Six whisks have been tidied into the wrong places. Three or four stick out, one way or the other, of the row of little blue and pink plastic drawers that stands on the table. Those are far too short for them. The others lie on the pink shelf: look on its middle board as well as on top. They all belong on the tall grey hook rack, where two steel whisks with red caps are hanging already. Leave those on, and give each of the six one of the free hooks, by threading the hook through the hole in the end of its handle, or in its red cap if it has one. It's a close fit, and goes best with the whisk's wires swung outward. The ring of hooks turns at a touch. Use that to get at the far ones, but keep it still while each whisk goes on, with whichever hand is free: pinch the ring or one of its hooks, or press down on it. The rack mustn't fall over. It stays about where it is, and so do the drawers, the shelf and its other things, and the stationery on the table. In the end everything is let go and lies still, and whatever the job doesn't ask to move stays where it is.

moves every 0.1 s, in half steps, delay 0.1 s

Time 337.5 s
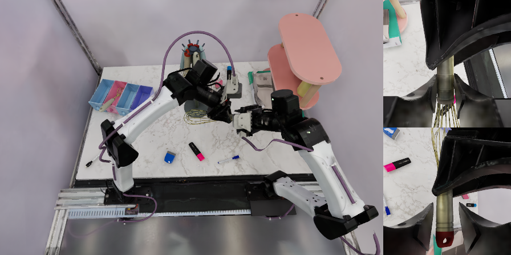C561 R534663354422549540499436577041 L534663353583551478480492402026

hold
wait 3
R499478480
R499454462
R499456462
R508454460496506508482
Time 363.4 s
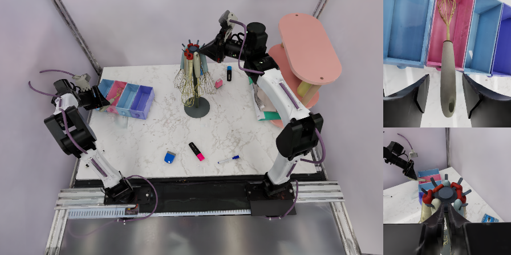C561 R505636413410503544544503590006 L386714411531568566593463495053

L508506501499500498460
L504500502500500500460
L500498500500500500460
L499500498500500500476
L500500500500500500476
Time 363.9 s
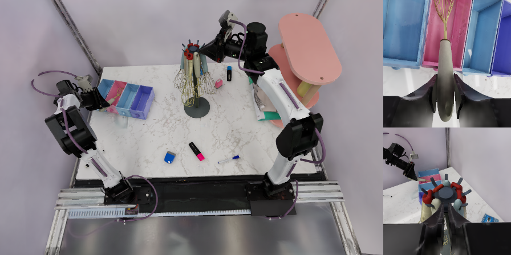C561 R505636413410503544544503590006 L388715411532568566593463494025

L500500500500500500476
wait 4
R502496499 L498476494
R502492499 L495452488
R502492499 L497424490
R502492499 L500394490
R502492499 L499382496
R502492499501500502514 L506372492505502503490
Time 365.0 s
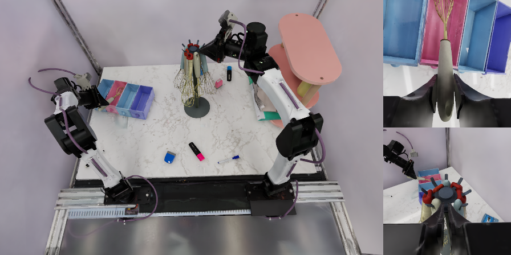C561 R505636413410503544544503590006 L388711410533569564592461495025

R502492499501500502511 L516372484504506502490
R500488500504500502508 L519380482504506502490
R512454498518504506500 L541396468505516503490
R525430495528506508500 L564414452507526505490
R533426493529508510500 L585422443508534506490
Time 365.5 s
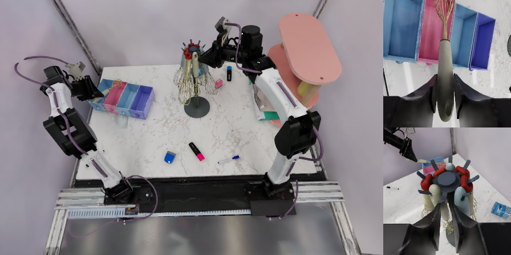C561 R504645412410513541543513590017 L389696410533569564592462493025

R541422490532510510500 L595434439506538508490
R545412486533510512500 L597452433504540507490
R549404488536512512500 L596470428499540506490
R542402491536510512500 L574480439500532503490
R528418471541502505538 L570486437498532504490
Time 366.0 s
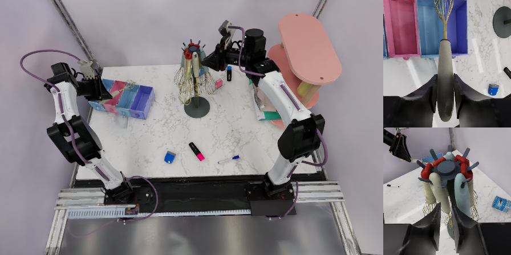C561 R508647410411515543545515588017 L405688401543570557590466474025

R520436452546496499538 L571488436498532504490
R515450433549490493528 L582490427497536505490
R513442443549490496500 L570486437499530506490
R494444445552486494500 L567488434499530506490
R474454446552482494500 L563494432498532507490
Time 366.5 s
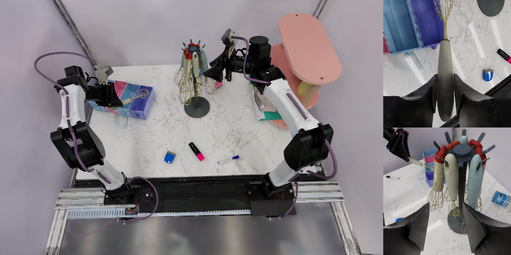C561 R511650402410517541543509590054 L417690393550573547585466460025

R462472441552480491500 L571502423495536507490
R472466456547484495500 L559500436495530507490
R473464460549484496500 L557500434495530507490
R471462465551486496500 L556500433495530507490
R460472455553482495500 L564504424495534507490
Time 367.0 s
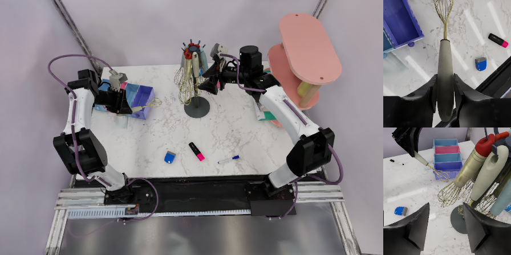C561 R504656391407523529529496595054 L430691383557574535577467445025

R470462470548488499500 L550498435497528505490
R474462475550488500500 L550494438498528504490
R472466476551488499500 L554492440500530503490
R465476467553486498500 L566494432500534503490
R454482457554482497500 L578486431502538499490
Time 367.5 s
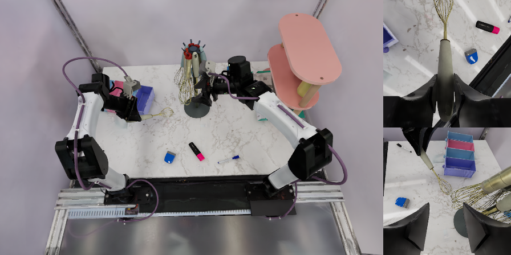C561 R496664381406529518514485598054 L442693374562575523566467432025

R455484462556482498500 L577478436505538496490
R459480469554484499500 L573474444506536495490
R457482476555486501500 L578464456510534490490
R452484483554486502500 L581454469511530485490
R450488487552486504500 L580446481514528483490
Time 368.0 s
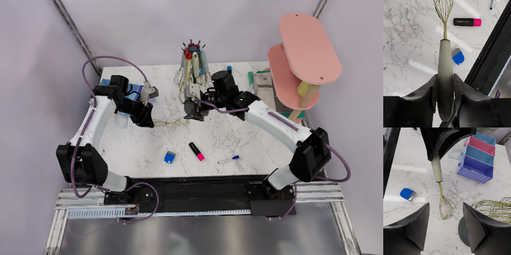C561 R487674368408538506495472596054 L458691366566574511548469418025

R460474505548492507500 L560448492514520483490
R473464520539498512500 L549440509519512482490
R484454534534504516500 L539438519519504482490
R488446536531506519500 L536438525519502485490
R488444533528506518500 L535438523517502486490
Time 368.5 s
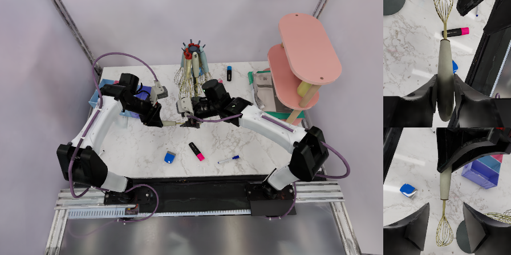C561 R483679363409542502485463592054 L467686365571570508537472412025

R487440531527504520500 L529444520514504486490
R487438531527504520500 L524452516511502488490
R486438530525504521500 L521460513510502490490
R486440527522504521500 L521464513508502491490
R487444521519502520500 L521464513510504490490
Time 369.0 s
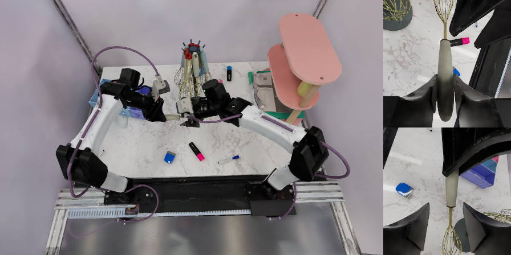C561 R482678364409542505487460590054 L471681368574566512536476410025

R490452516516502516500 L521462513510504490490
R492462509513500513500 L517464512508504491490
R495476507508500509500 L515468509506502492490
R498488504 L512472505505502493490
L510474502505502493490
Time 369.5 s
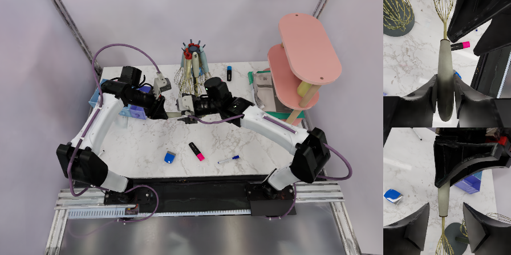C561 R481672366406534509491451587054 L473679369575565513535477409025

R502506499 L510474502505502493490
R502508499 L508476504505502493490
R502508499 L507478502505502493490
R502508499 L506484501
R502508499 L503492500
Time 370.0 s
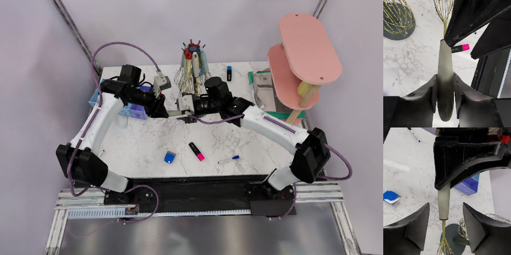C561 R480671367406533509491450586054 L474677370577563513534478409025

R502508499 L500496500
R500508497
R500508497
R500508497
R499506496
R499506496
R500504497
R500506497
R494522505493500498490
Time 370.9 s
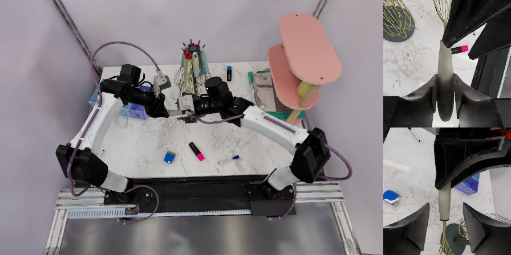C561 R480671367406533509491450586054 L474676370578562513533478408025

R489536512492498499490
R484540516489498499492
R478540518493500501500
R476526515
R476512512
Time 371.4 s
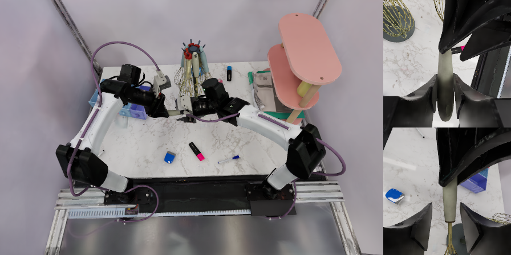C561 R479678368407536506489457589045 L474676370578562513533478408025

R478502511502498506500
R478502511504498505500
R478504508
R475504508504498505500
R475502508505500506500
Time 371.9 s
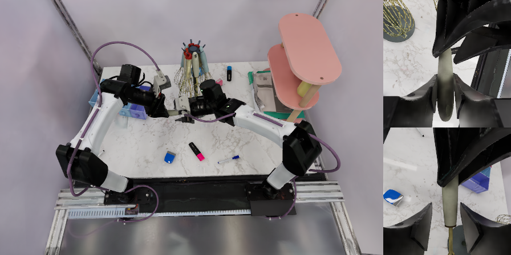C561 R478681370407535506490458590045 L474676370578562513533478408025

R474500506505498506500
R477498503505498503500
R482498500
R484494500
R484490500505500503500
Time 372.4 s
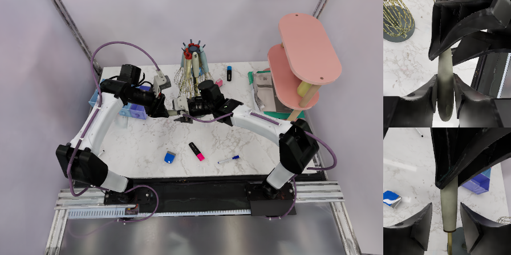C561 R476683370406535506490458590045 L474676370578562513533478408025

R486490501505500503500
R486490501505500503500
R487492503505500503460
R491492505504502502460
R495494507504502502468
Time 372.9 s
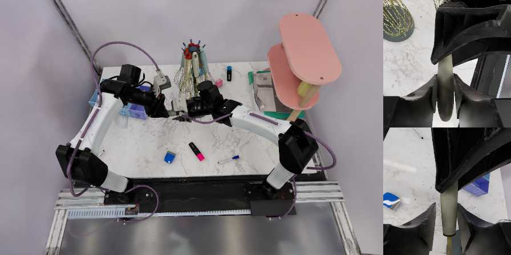C561 R475682370406534506490456589028 L474676369577562512533477408025

R497496500500500500478 L501498504
R497496500500500500478 L501498504
R497496500500500500478 L501498504
R497496500 L501498504
R497496500 L501498504
L501498504
L501500504
hold
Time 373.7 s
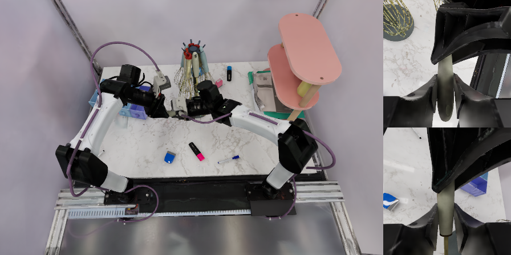C561 R474682371406533507490455589023 L474676369577562513533477409025

hold
hold
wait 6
L501500502500500500517
L501500502500500500517
L501500502500500500517
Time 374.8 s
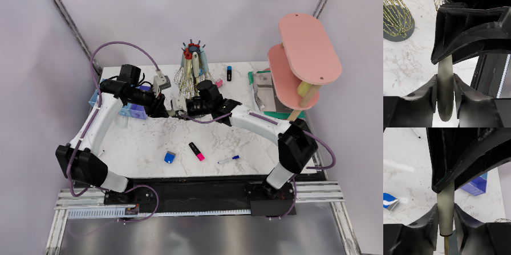C561 R474682371406534507491456589023 L474676370578562514533479408032

R504498505 L498504491
R506498508 L497506490494500502500
R506498508 L497506490494500502500
R505498506 L497506490494500502500
R504498505 L497506490494500502500
R503498503 L497506490494500502500
R503498503 L496476498
R504498505 L495446507
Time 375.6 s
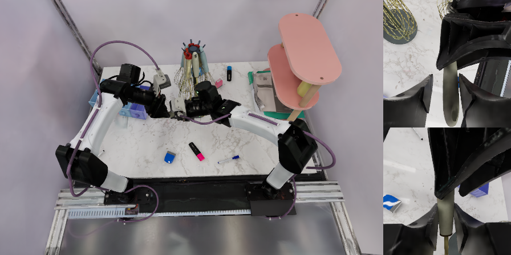C561 R473682369406534506490456589023 L474675371578561514533479408042

R504500505 L496444511
R504500505 L500442518504492499482
L500450518506486495482
R534478516497514505490 L508438535515474490487
R566454533493528511490 L515422553525464487500
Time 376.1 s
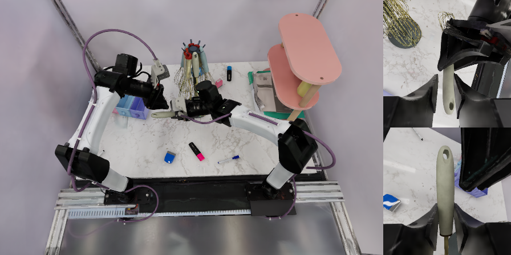C561 R474681370406533506490456589023 L475665373579559518535481408025

R597432545488540517490 L524414566534456482500
R611420543487546521490 L530408571540454480500
R600430534487544521490 L530420571536454478500
R588450531485542520490 L526434572532456479500
R574472530483538517490 L520444572527460480500
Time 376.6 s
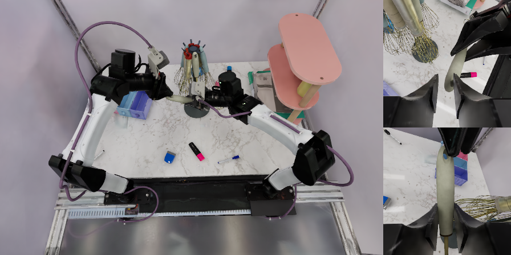C561 R491667378406524525513459590023 L480651380578547542551492415024

R575476531483536517490 L516446567529460479500
R578468532486536517490 L512446565529460479500
R580462530490536519490 L510446559528462477500
R575454531491536520490 L510436556531462475500
R571456532489536522490 L510432556534462472500
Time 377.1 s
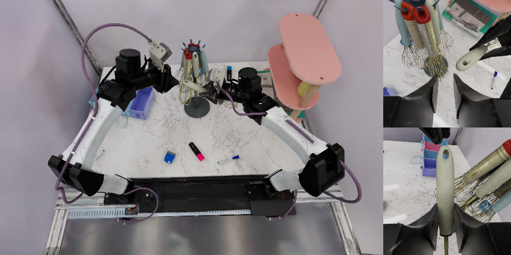C561 R505659384411517542535467588023 L484646388572534560565496424024

R563462536488534520490 L508434550532464473500
R556452542489536522490 L508430550532464473500
R547436547492536525490 L505428550531464472500
R541422549495534525490 L505432547530466473500
R532418551499532524490 L509448555523472478500
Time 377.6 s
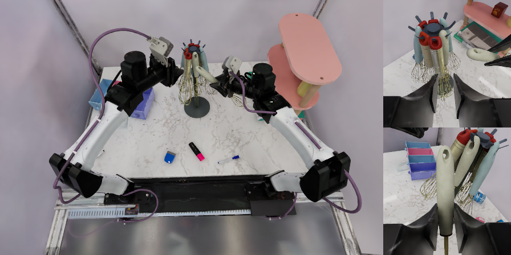C561 R516652390418512556552477582023 L488638394565517574575498434024

R525434552498530523490 L512462558517478483500
R515458550495526519490 L516476560513482487500
R513470547496524517490 L516478554510486490500
R513474538497520513490 L511464538511490488500
R508480532500518510490 L502454524514490489500
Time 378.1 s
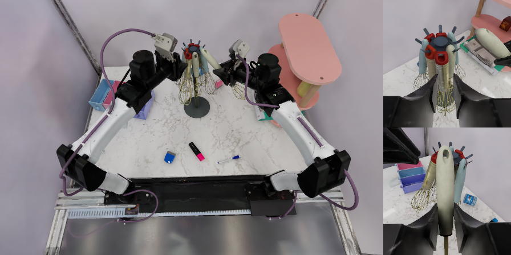C561 R519643397424506565563484576023 L491638402560511579580497440024

R503488526502514509490 L498454517514492489500
R498498525504512507490 L497460515512492490500
R493502524504510507490 L497464515511492491500
R493504524504510507490 L497464513511492491500
R492508522502510506490 L497470513509494492500
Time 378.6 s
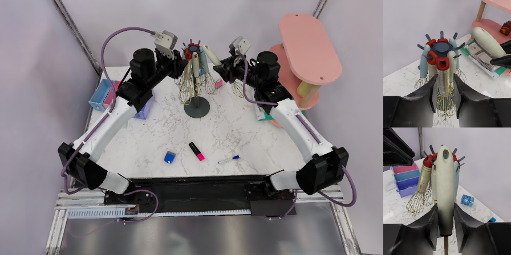C561 R519642400426504568566485573023 L492635403559508581581497441024

R491510518499508506490 L499480508506496495500
R493512514499508506490 L501492507
R493512511498506504490
R496508508499506506490 L500504500
R495510507498506504490 L499504498
